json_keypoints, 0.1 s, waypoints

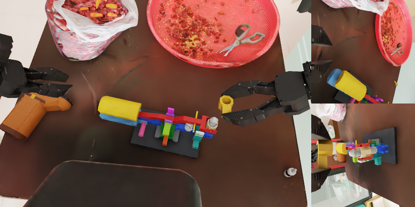R 367 -192 248, -4 84 -54, -99 6 16, 56. L 438 249 178, 37 -65 -67, -87 -50 0, 30. Camera 73 -45 819, 45 4 -89, 9 -100 0
{"right": {"points": [371.3, -293.5, 312.2, 404.3, -194.4, 242.0, 329.4, -190.2, 253.8]}, "left": {"points": [393.9, 326.7, 258.5, 416.5, 236.5, 178.5, 460.2, 261.7, 178.4]}}

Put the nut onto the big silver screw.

{"right": {"points": [365.3, -291.0, 309.2, 388.5, -186.6, 246.0, 324.4, -189.8, 249.8]}, "left": {"points": [394.1, 326.2, 259.1, 416.4, 235.9, 179.2, 460.5, 261.2, 179.0]}}
